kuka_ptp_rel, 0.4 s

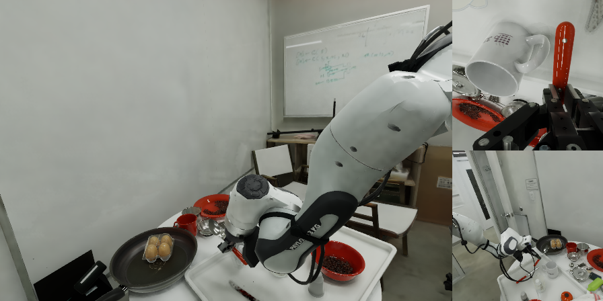R joints 34 72 -33 -86 8 170 32, 767 29 125, 42 -34 -84, 28 93 -24, 13. Camera 422 545 606, 53 -81 -24, -84 -54 -6

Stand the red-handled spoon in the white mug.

PTP_REL {A1 4.92, A2 5.28, A3 -9.89, A4 -1.43, A5 5.70, A6 4.42, A7 11.34}
GRIP(0.3)
